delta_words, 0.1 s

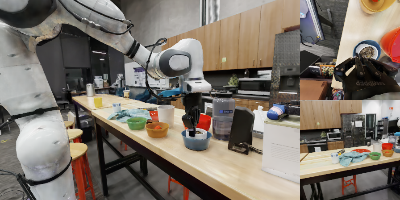R 151 225 537, 0 100 0, 61 -1 79, 6. Camera 294, -1 16 99, 100 6 0

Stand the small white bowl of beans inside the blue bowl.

R down 2 tipaway 0 close 4
